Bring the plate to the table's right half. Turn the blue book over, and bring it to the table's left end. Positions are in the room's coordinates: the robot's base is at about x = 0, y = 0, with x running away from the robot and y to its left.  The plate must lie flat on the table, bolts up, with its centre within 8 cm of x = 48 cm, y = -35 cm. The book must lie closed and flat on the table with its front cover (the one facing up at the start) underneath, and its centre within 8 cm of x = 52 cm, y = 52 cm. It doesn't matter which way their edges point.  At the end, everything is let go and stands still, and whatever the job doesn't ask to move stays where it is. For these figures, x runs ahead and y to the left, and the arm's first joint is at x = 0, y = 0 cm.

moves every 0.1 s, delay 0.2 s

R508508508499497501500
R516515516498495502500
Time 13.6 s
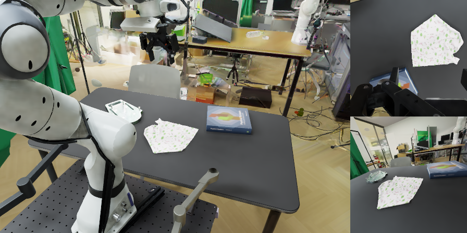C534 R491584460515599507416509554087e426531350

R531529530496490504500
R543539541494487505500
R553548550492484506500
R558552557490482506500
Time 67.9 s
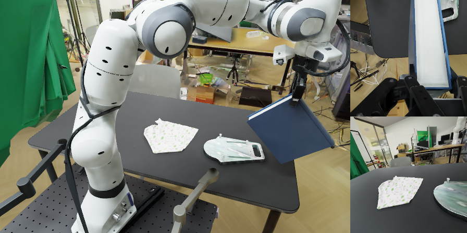C534 R608611434499600500538500592044e493537397

hold
hold
hold
R490498508500495499490
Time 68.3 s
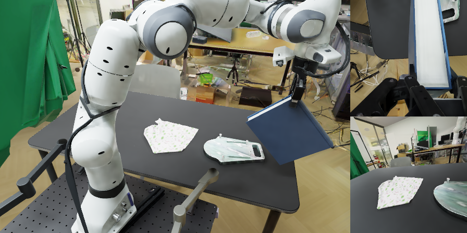C534 R608612434499600499538501592044e493536398

R480498516500491499490
R461497531500483500490
R444496542499477500490
R428496551499471500490
R418496554499468500490
R413497552499466499490
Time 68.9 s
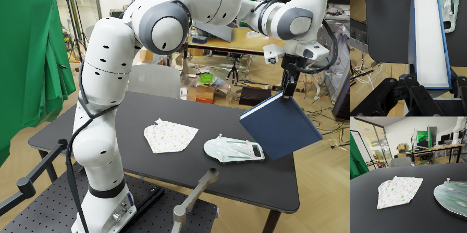C534 R597611446499600498521502598044e487533400

R412498548498466499490
R413498543498466498490
R415499540498466498490
R417499539498466497490
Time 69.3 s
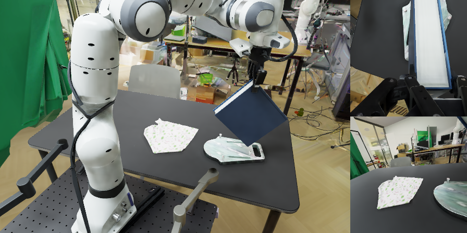C534 R572611465498600496488504599044e474528401

R418499539499466497490
R419499539499466497490
R419499539499466497490
R420499539499466497490
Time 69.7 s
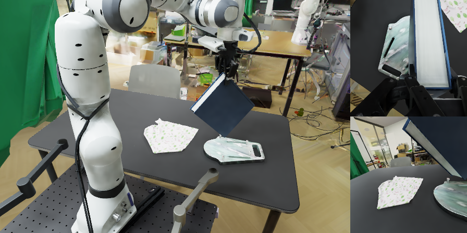C534 R547611480501600494456506590044e463524400

R421499539500466496490
R422499540500466496490
R423499540500466496490
R425500540500466496490
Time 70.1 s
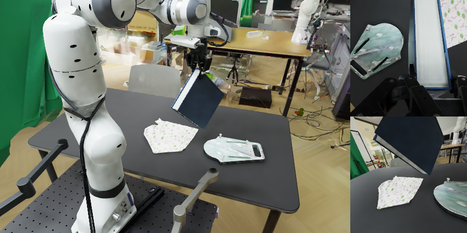C534 R521612495504600493429508570044e455523400

R426500541500466496490
R427500541500466496490
R428500543501466496490
R429502546501466497490
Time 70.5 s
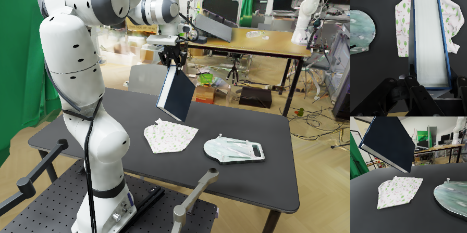C534 R495613508509599494410511543044e450522401

R429503549501466497490
R430504553501466498490
R430504557501466498490
R429504561501466499490
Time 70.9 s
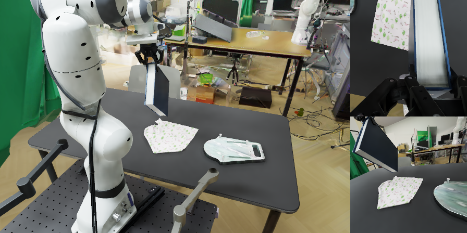C534 R470615520514599497402515512044e448523405

R429504563501466499490
R428505565502465500490
R427506566502465500490
R427508567501466501490
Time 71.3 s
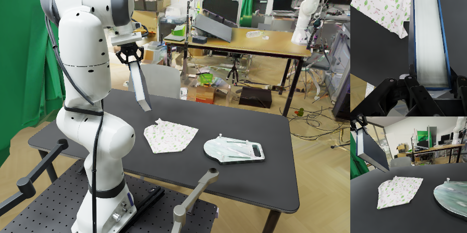C534 R447618534518598503404518479044e450527416

R427509568501466501490
R428510568501466500490
R429512568501467500490
R435514559502470498490
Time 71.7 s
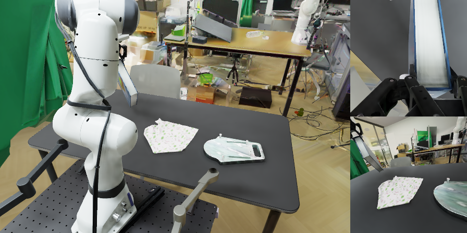C534 R424622551517598510417520448044e450536431

R439516552504473497490
R450518530507480493490
R458519511511485490490
R464519490516491487490
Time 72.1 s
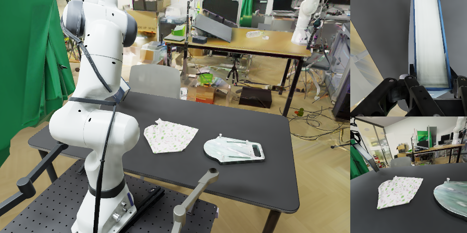C534 R404629564517597518434525429044e445546443

R468518475519495485490
R471523460521497484490
R476530452521498483490
R480536449521498483490
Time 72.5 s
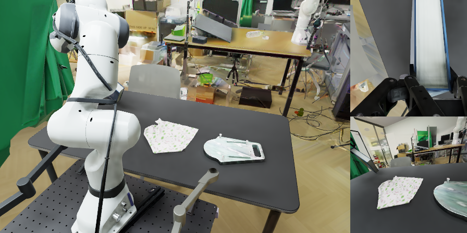C534 R390634562528589535444545431044e437546443

R483541450521498483490
R486545453520498483490
R488548455519498483490
R491551458518499482490
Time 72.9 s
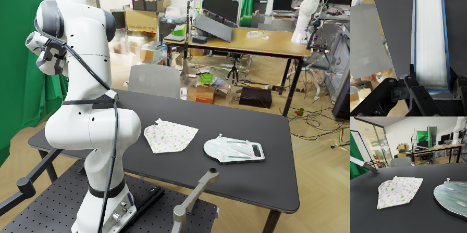C534 R379644549542573555454569444044e428544438

R492553462517500482490
R493555467517501482490
R495556470516501482490
R497555474515501483490
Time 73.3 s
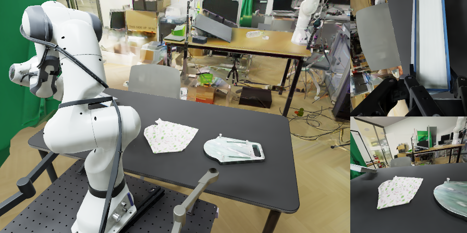C534 R373656539550553568465585460044e417548438

R499554478513501484490
R501549482511501485490
R503546485509502486490
R506538489506502488490
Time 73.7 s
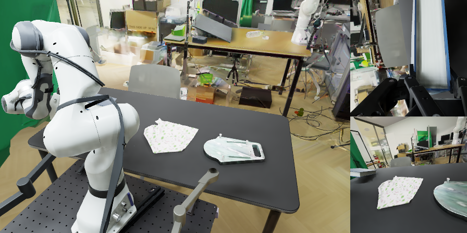C534 R369668532556534576476594476044e405559440

R508532491504502490490
R510525493501501492490
R512520494499501493490
R513517494498501494490
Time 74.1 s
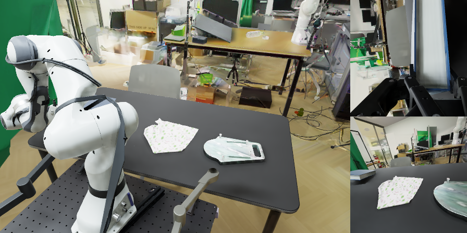C534 R366674531558525577481597483044e399567441

R514515494498501494490
R514515493498500494490
R515515493498500494490
R514515493498501494490
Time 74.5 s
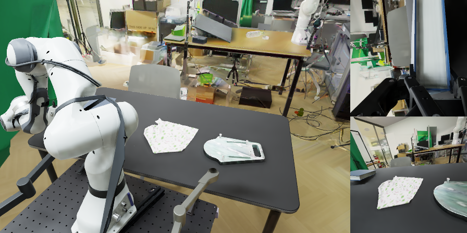C534 R366674531559524578482597484044e398569441

R512512493497501496490
R509508495497501497490
R505504496
R502501498
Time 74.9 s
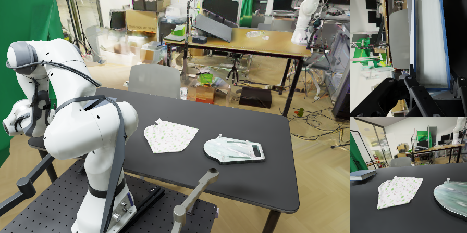C534 R369678530560521577486598484044e397571442

hold
hold
hold
R501501499498500502540
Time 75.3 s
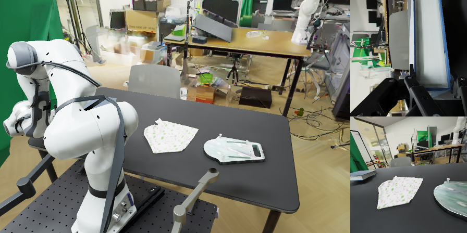C534 R370678530560521577488598483044e397571442

R501501499498500503540
R501502499495500505540
R500499500494500506535
R498496499491499508527
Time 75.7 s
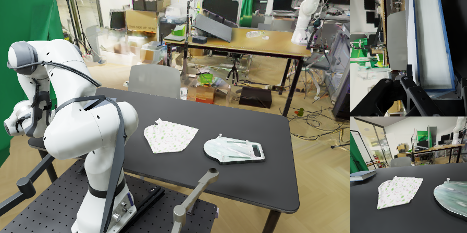C534 R371680530560524576485597480061e398570442

R495495498489499509517
R493495496488498510508
R490496493488498510500
R489499492490498509500
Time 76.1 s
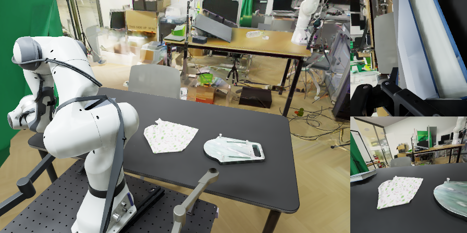C534 R373681532559537572477593471087e403567444

R489503490491498508500
R488506489492498507500
R487509489493498507500
R485508488494498506500
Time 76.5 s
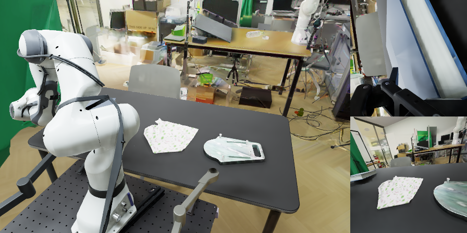C534 R373683532556548568470588462087e407564445

R483506487494498505500
R481503485496498504500
R479501484497498504500
R478500483497498504500
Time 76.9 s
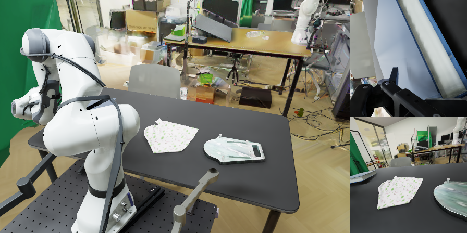C534 R372687530553555565466584457087e409563446

R478499483498498503500
R479497482498499503500
R479496482
R479495480
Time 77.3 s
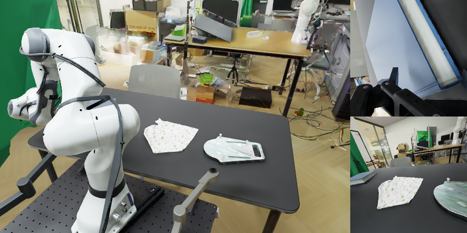C534 R368688525551558563464581454087e409563445

R479500475498499501500
R479500470496499502500
R479498468495500503500
R481484470493500505500
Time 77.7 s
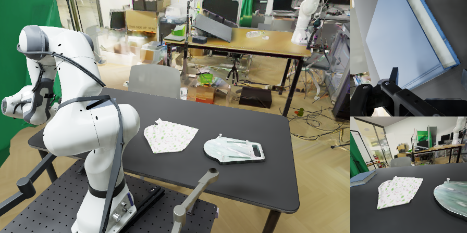C534 R363685522549560563463580453087e408560443

R482471472490500507500
R486455477487499509500
R489444482485499512500
R494439487485498513500
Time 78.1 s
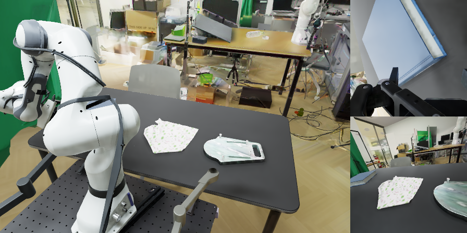C534 R358676516547567558458575448087e411553439

R496439488485498513500
R497454489488498510500
R496470488491498508500
R494490489494498505500
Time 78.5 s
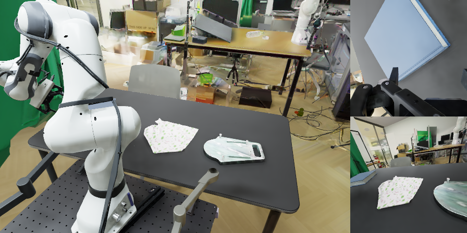C534 R358655515539579547450561438087e420542433

R492503489496498504500
R491510491497499503500
R490511492497499503500
R490510494498499503500
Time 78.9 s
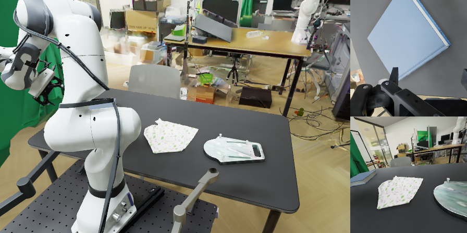C534 R359650514537581545450558436087e424537429

R489509495498499503500
R491508496498499502500
R493507497
R495506499
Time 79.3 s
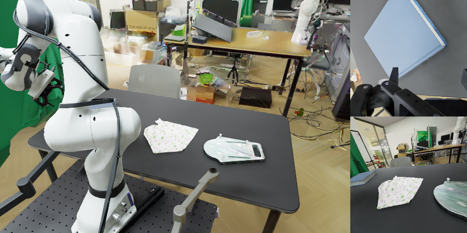C534 R357651512535582545450557435087e424537429

R497505501
R498503502
R498501502
R498499502
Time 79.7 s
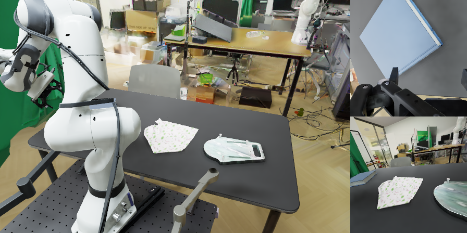C534 R357652511535583544450556434087e424538429

R498498502
R499498502
hold
hold
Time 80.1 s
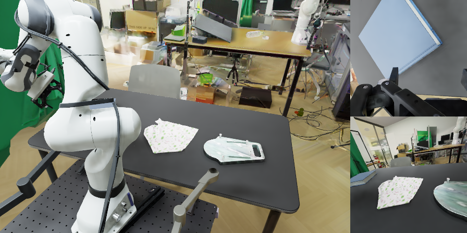C534 R356652512534583544449556434087e424538430

hold
hold
hold
hold
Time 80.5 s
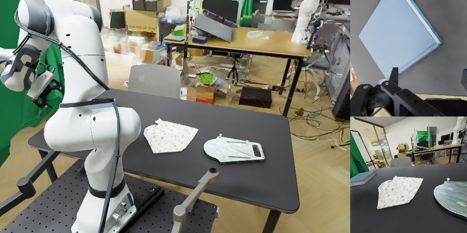C534 R356652512534583544449555434087e423538430

hold
hold
hold
hold
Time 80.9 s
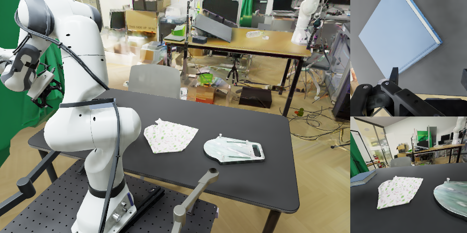C534 R356652512534583544449556434087e423538430

hold
hold
hold
hold
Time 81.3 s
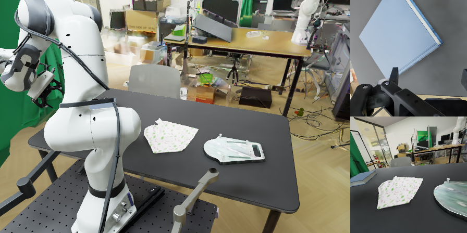C534 R356652512535583544449556434087e423538430

done
